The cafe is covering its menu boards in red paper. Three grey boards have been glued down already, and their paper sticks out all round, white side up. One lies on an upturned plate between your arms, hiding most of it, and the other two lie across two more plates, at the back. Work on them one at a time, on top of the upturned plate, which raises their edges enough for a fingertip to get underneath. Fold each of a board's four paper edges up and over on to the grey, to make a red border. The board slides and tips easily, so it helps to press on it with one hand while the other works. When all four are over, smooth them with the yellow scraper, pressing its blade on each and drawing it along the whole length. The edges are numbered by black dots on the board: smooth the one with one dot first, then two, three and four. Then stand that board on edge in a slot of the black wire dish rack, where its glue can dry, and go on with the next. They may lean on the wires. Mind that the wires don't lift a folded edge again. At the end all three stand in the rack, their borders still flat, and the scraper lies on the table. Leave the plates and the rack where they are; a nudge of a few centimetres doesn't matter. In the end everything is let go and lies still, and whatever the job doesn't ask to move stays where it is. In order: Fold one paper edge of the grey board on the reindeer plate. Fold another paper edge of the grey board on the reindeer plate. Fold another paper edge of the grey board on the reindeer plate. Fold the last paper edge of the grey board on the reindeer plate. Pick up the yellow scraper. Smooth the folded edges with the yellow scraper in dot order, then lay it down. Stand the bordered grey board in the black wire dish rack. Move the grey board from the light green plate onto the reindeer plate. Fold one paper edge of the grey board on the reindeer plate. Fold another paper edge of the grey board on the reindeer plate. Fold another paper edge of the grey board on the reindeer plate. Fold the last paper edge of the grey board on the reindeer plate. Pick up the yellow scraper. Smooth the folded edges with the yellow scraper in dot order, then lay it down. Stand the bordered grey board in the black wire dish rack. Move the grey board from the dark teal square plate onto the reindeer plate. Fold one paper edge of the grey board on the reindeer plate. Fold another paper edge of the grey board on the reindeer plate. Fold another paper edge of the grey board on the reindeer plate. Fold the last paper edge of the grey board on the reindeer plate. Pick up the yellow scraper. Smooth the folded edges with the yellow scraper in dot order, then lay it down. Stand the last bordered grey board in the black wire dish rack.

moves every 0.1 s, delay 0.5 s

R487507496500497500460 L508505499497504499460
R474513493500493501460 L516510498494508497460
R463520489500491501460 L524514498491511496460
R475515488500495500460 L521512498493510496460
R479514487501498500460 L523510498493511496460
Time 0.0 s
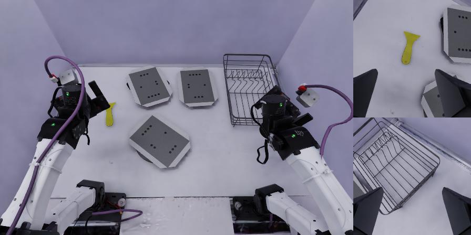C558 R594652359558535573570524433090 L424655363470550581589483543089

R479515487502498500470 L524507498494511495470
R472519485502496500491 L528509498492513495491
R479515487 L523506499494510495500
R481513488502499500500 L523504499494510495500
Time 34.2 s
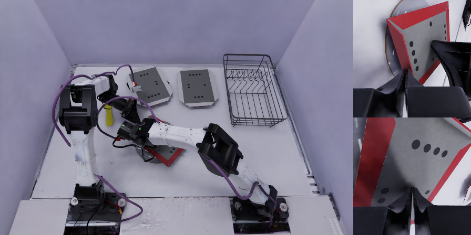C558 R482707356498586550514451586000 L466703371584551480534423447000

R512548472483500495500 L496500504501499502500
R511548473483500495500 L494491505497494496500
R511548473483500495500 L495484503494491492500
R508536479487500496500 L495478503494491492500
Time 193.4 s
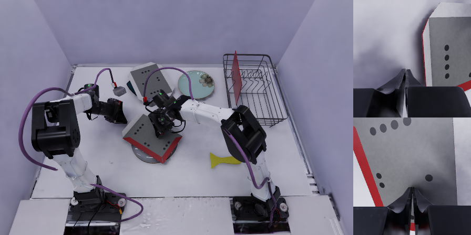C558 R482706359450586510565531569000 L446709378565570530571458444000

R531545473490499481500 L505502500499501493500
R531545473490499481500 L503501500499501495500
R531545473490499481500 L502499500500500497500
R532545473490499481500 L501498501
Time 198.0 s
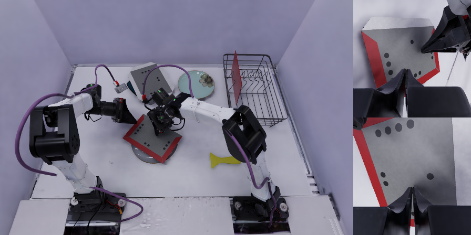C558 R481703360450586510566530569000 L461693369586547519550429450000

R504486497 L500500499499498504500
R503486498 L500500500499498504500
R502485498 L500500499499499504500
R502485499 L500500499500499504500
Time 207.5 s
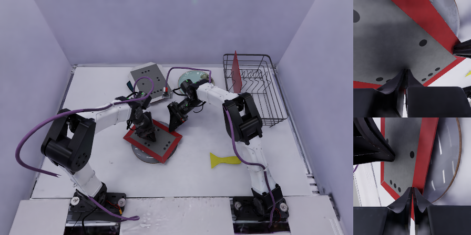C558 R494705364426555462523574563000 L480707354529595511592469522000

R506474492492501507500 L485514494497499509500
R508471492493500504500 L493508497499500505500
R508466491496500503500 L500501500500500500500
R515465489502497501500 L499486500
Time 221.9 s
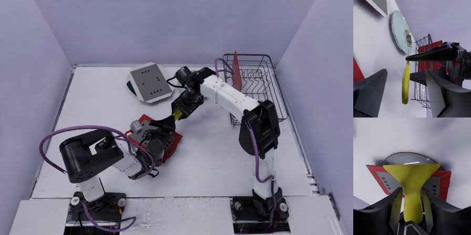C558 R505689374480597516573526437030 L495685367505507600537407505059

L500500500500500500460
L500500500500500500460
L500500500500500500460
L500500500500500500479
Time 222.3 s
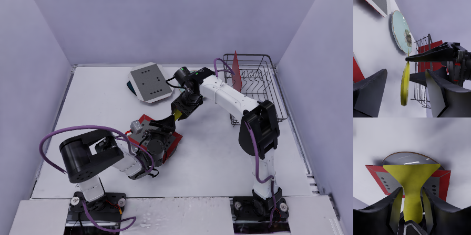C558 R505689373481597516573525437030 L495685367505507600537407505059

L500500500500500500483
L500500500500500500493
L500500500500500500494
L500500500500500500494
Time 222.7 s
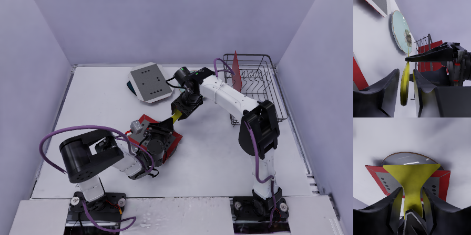C558 R505689373481597516573525437030 L495685367505507600537407505019

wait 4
R500500500500500501540
R500500500500500501540
R500500500500500501540
R500500500500500501511
R500500500500500501506
hold
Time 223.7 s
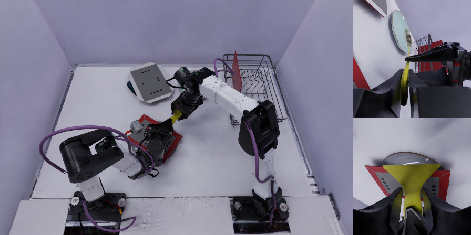C558 R505689373481597516573525437031 L495685366505507600537407505007

hold
hold
hold
R505486499
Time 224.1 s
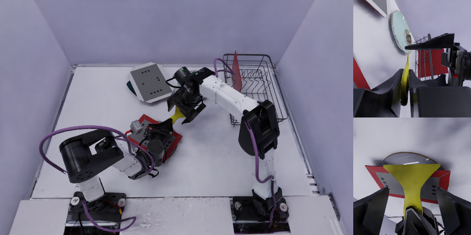C558 R505689373481597516573525437075 L495685366505507600537407505007

R509471500
R510464501
R511458501503500498500 L492498509499506506494
R513463497504499495500 L483495518497511512494
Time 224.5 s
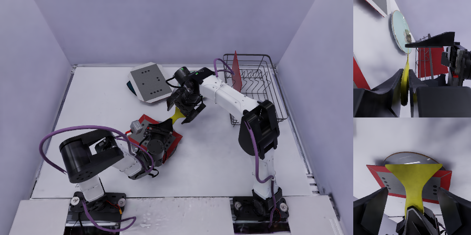C558 R504689373480597516573526437075 L495685366505507600537407505007

R510477490508499489500 L475493526495516518494
R506485486514498485500 L475494528493519522494
R501491484519497482500 L484502524491524526494
R498494483522497482500 L491510521488527529494
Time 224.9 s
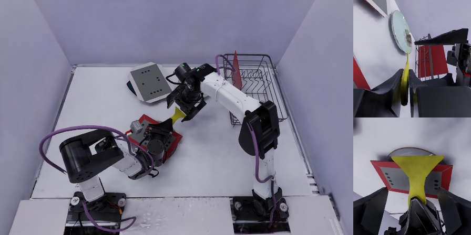C558 R504683374479596517573527437075 L495685366505507600536407505007

R498494490525498483500 L497508521487528528494
R501494497527500483500 L498503520487529526494
R499493499528500483500 L499500516488528525494
R496492499529500483500 L498501512488528525494
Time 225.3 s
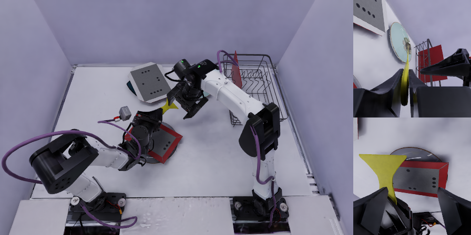C558 R505679370488597523577524441075 L482678377513510599546411503007

R490493496528500483500 L500503507488527525494
R485494494528500482500 L500504505489526525494
R479497495527500482500 L500507502489525525494
R474506496526500481500 L499513500489523525494
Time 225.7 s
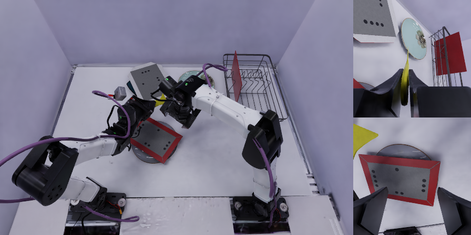C558 R503681363501591540585521451075 L477676386527525593565424501007

R481507502521501484500 L499516497491518520494
R482507504520502484500 L499514496492516520494
R481503506521501484500 L498512497494516520494
R482498508520501486500 L499507500495514518494
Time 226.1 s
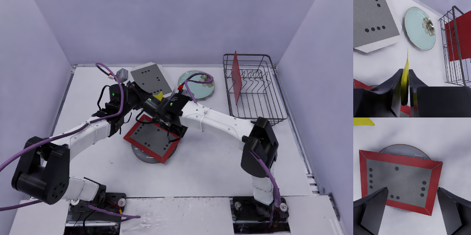C558 R497682358509581558590519460075 L475672390538536585577436493007

R484508504518500485500 L499505501497514520494
R488513501516500485500 L499507499496515522494
R494517505513501488500 L500507499496516525494
R500522506511501491500 L499507499497516527494
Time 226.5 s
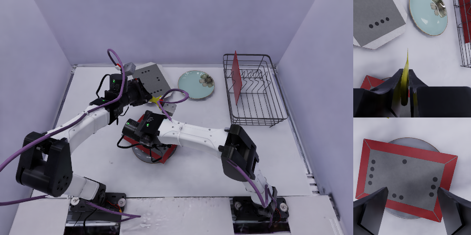C558 R485687354517568572593513466075 L475674389543552574587453484007

R506518506508501492500 L498509497497515529494
R506513507507501493500 L496510497498514530494
R504513507506501493500 L495510498498513531494
R504515506505500492500 L494509499498513531494
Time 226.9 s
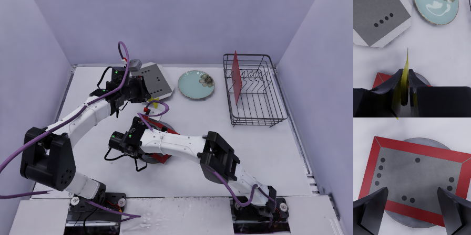C558 R478693353520559578594509468075 L474674390542560569590465475007

R503515506505500493500 L493507500498512531494
R502512506505500493500 L492507501499511531494
R503515502502500494500 L492513501499509528494
R504523498498500494500 L491519501499508525494
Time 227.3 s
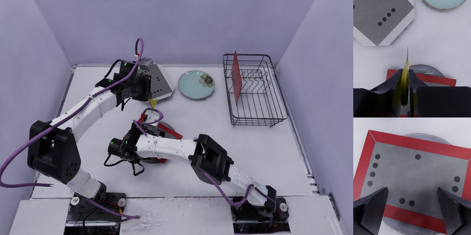C558 R478701353524556579595505468075 L476674389534571562592489462007

R506529493495500494500 L492526502498505518494
R507533491493501494500 L493527504499503512494
R508536489492501494500 L494528504499502508494
R508539488491501494500 L496528503499501506494
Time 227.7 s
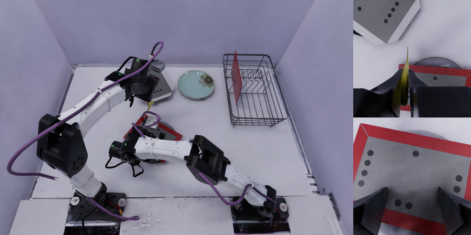C558 R478704354526554580595502468075 L476674388524577559588509453007

R508539488491501494500 L499521504500501504494
R509541487490501493500 L501514506501501503494
R509544486489501493500 L501510506501501503494
R510547485488501493500 L501508505500501503494
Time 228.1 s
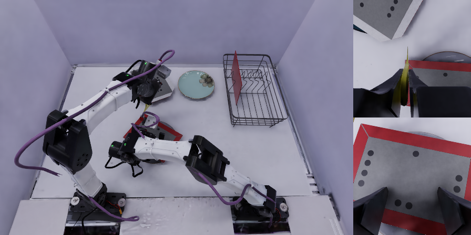C558 R478704354526553580595501468075 L475679388515581557583521448007

R510549483487501493500 L500509504500501503494
R511552482486501493500 L501509503499501503494
R511554481485501493500 L501508503499501503494
R511554481485501493500 L500506502
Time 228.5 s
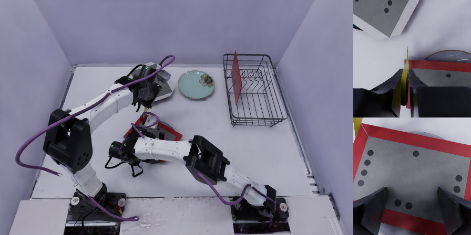C558 R478704354526553580595501468075 L474683388514581556583522448007

R512554481485502493500
R512554481485502493500 L500497502
R512554481485502493500 L500496502
R511554481485502493500 L501496501
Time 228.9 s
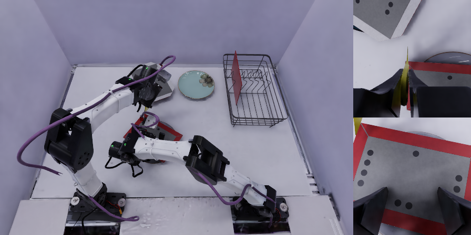C558 R479704354526553580595501469075 L474685388513582556582523448007

R511554481485502493500 L501496501
R511553481485502493500 L501496501
R511553481485502493500 L501496501
R511554481485502493500 L501496501
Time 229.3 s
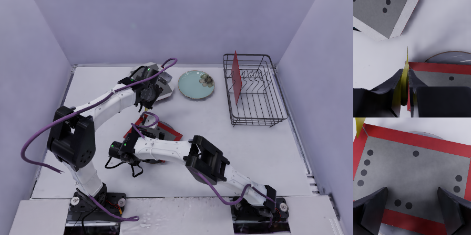C558 R479704354526553580595501469075 L474686388512582555581524447007

R511553481485502493500 L501496501
R511554481485502493500 L501497501
R511553481485502493500 L500498501
R511554481485502493500
R511554481485502493500
R511553481485502493500
R511554481485502493500
R509554479483501493500 L499505500
R508554477481501493500 L499510500499499500494
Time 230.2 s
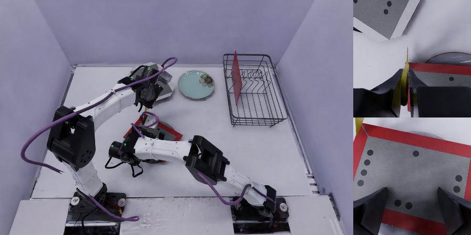C558 R479704354526553580595501469075 L474686389512582556581524447007

R508554478481501493500 L498515496497499500494
R508554478481501493500 L498520492495500501494
R505557478481502496500 L502523487492501500494
R502560478481502497500 L507526482490502498494
R502560477481502498500 L515526477490501498494
R503560477481502497500 L522524472491501499494
R504559477481502497500 L529522468492500500494
R504559477481502497500 L531521466493499501494
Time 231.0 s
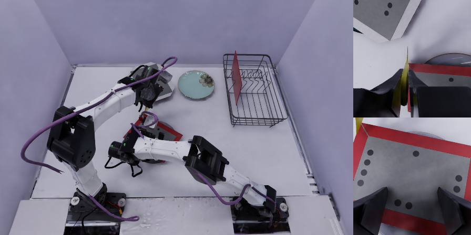C558 R478704354527553580595500469075 L474686389512582556581524447007

R504560477481502497500 L529520466493498501494
R504560477481502497500 L526519468494496502494
R504560477481502497500 L525517470494496503494
R504560477481502497500 L527517470494496503494
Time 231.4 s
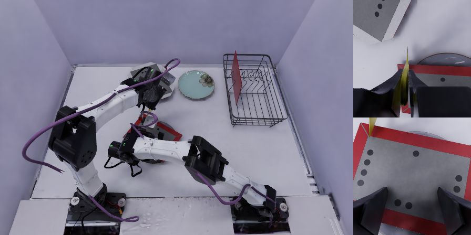C558 R478704354527554580595500469075 L481687385516582554580521444007

R504559477481502497500 L530516470494496502494
R504559477481502497500 L530516469494496502494
R504559477481502497500 L530516468493496502494
R504559477481502497500 L529516469493495502494
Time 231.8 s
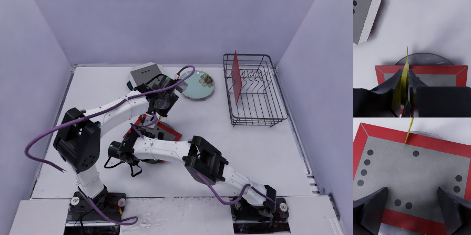C558 R478704354527554580595500469075 L492687378517582554580521443007

R504560477481502497500 L529516469494495502494
R504559477481502497500 L528516469494495502494
R504559477481502497500 L527516469495495503494
R504559477481502497500 L527516470495495503494
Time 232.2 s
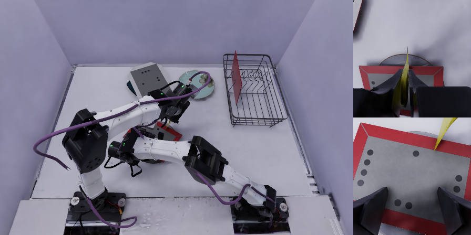C558 R478704354527554580595500469075 L503687372518582554579521443007

R506559477481502496500 L519512477497495504494
R508559476481501495500 L510508485500495505494
R511556478483502494500 L499493496503494506494
R514553481486502494500 L495481501505494506494
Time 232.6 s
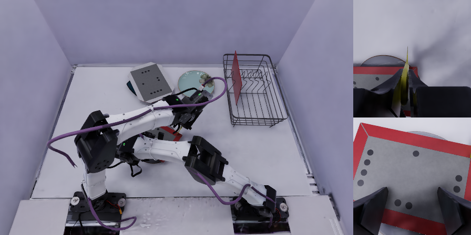C558 R478704354527554580595500469075 L517687364519582553580518443007

R514553481486502494500 L488471507503494506494
R514553480486502494500 L482468509502496505494
R512554480485502494500 L477477508499497506494
R510540485488501495500 L472484509499498506494
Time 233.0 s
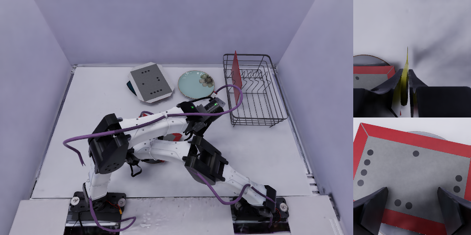C558 R478704354527554580595500469075 L525688358519583553580518442007

R507527490492501497500 L468484513499499505494
R505514494495501498500 L467479515500501503494
R501501498499500500500 L469472515500503500494
R503485498 L462461519501505497494
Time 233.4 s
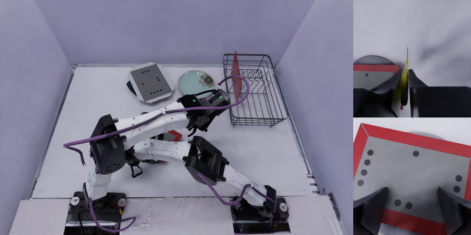C558 R478704354526552581595500469075 L526676360519580557582519446007

R504469497 L455455523502506495494
R504470497 L464466517502506497494
R504471497 L476481507501505499494
R505474499 L492498496499505502494
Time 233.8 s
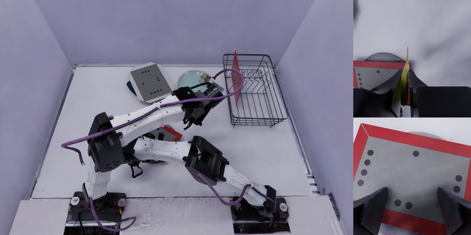C558 R478704354526552581595500469075 L519673366515581557582522447007

R505476500 L500508492497505503494
R504477501 L499509492497504503494
R503477501 L498509493497503503494
R502478502 L498509494497502503494
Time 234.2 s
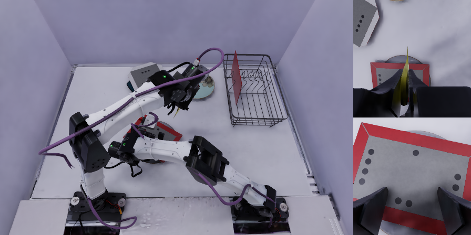C558 R478703353526555579595500469075 L507659374520576561584519448007

R501483502 L498507495498501502494
R502491502 L498504497
R502499502 L498503498
R501503502
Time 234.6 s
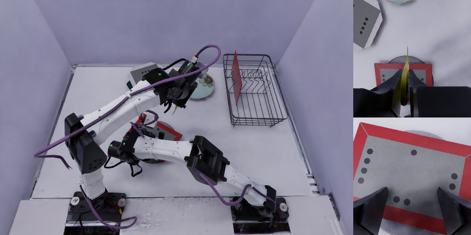C558 R479701353526555579595499469075 L507659373522577560582519445007

R501503502 L499498500
R500503502 L499498500
R500504502 L499498500
R500504501 L499498500
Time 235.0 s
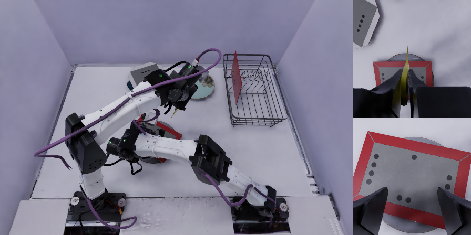C558 R479696353525555579595501469075 L507662372522579558580519444007

R500504501 L499498500
R500505500 L499498500
R500505500 L500498501
R500505500 L500497501
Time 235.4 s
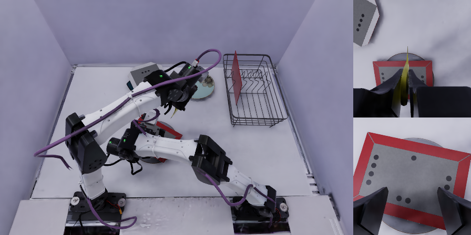C558 R479696353525555580595501469075 L507662372521579558580519444007

R500505500 L500497501
R500505500 L500497501
R500505500 L500497501
R500505500 L500498501
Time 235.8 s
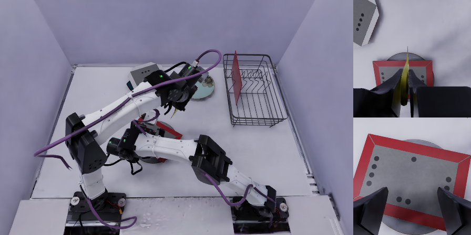C558 R479695353526554580595501469075 L507662372521579558580520444007

R500505500
R500505499
R505499497498499503500 L489491506502501499494
R509493496497499506500 L477484511503502498494
R512484495497498510500 L468477514505504497494
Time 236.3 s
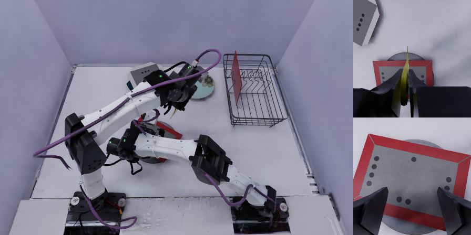C558 R479695353525554580595501469075 L507662372521579558580519444007

R509466495497497518500 L459477515507504497494
R508459496496496524500 L460480512509505498494
R509462498495496525500 L464486509510506499494
R510470501493494524500 L465491504511507501494
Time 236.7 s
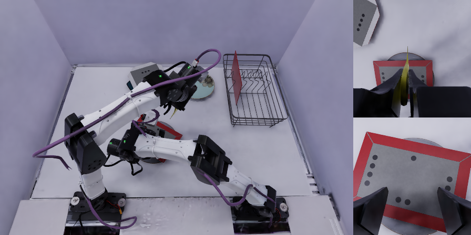C558 R482701352527554580595497469075 L505660372522578558580520443007

R510477502492493523500 L465495501513507502494
R511481502491491523500 L464496498514507503494
R509479508490490522500 L467499494515506505494
R507477513489488522500 L469501492515506506494
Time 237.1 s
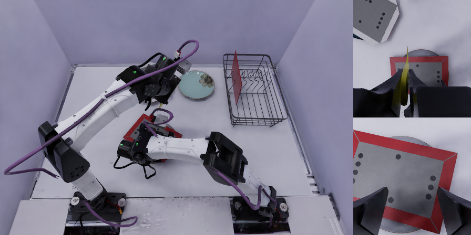C558 R489694350519558579595508471075 L490653374524573564580522445007

R506477517489486521500 L470506491515505508494
R502481520487485515500 L471513489515504510494
R497482521485483510500 L472517488515503512494
R491481523485482507500 L475519486514503513494
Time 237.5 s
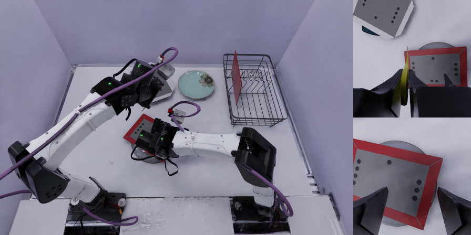C558 R498691351508566575594520472075 L476652370524567570577531444007

R482482519485482504500 L481522486513503514494
R478489512484482499500 L486525485512503515494
R475496504483483495500 L488529484510503516494
R471504495483484492500 L490533484509502516494
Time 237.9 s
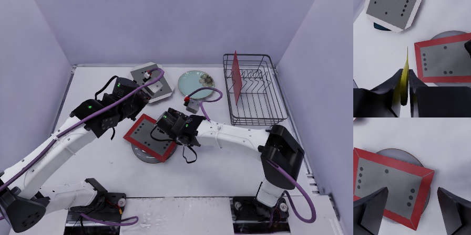C558 R504689358498573568593527474075 L467655363524561575572541444007

R471507488484486491500 L491534485508501515494
R469509483484488491500 L492535485508500515494
R477505481487490494500 L494523493507499511494
R475508477488490495500 L495524494507498511494
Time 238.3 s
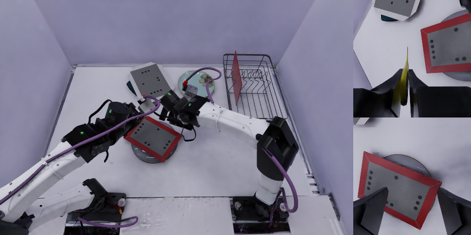C558 R499685367490582557595524481075 L459665353520556581561557445007

R475511474489491494500 L495527493507498511494
R471511478490492495500 L495532491506499512494
R474520480492493497500 L497537492504499509494
R484526481493495499500 L496536498504496503494
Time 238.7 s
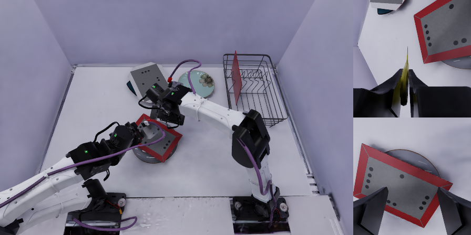C558 R491689368496588547598512486075 L458676346517554582549568445007

R493521486494497500500 L498525502504495500494
R493517492495498502500 L499513503503495498494
R490515496495499503500 L502502504503495497494
R490516496495499502500 L502500504502496498494
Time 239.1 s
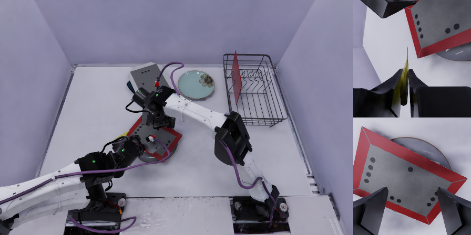C558 R483695364500591541600504492075 L457686342514553583538575446007

R491518495495499502500 L501502503502497499494
R490516496495499502500 L500502502501497500494
R493515493494499502500 L499502501
R497522489492499499500 L499502500
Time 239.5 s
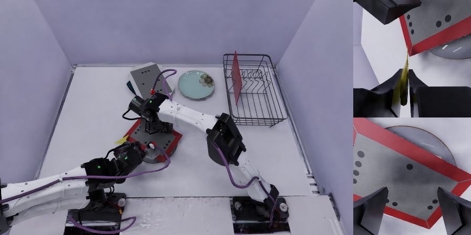C558 R484702362504592538600499493075 L456691342512551585540576448007

R502528485490499497500
R505532483489499496500
R507536482488499495500
R507536482488499495500
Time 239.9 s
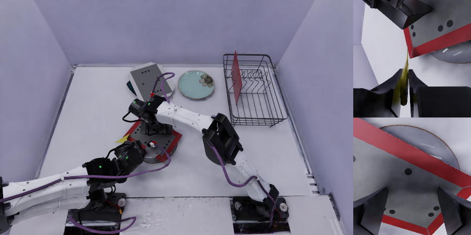C558 R484706362506593537600497493075 L456691342511550586541576450007

R508539480487499494500
R509541479487499493500
R510544478486499493500
R511546477486499492500
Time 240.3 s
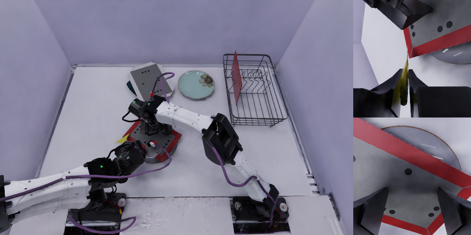C558 R484706362506593537600497493075 L456691343510550586542576451007

R512549476485499491500
R514551475484499491500
R514550475484499491500
R514550475484499491500
R514550475484499491500
R514550475484499491500
R514550475484498491500
R514550475484498491500
R513550475484498491500
R514550475484498491500
R518552476485499490500 L497507501
R523554477486500489500 L494512502499501501494
R523553477487500490500 L495515500497501501494
R521552477486499490500 L500512499496503499494
R517553478486499490500 L507512496494504497494
R514555480487499491500 L512513494492506495494
R514556479486499490500 L521513488492505495494
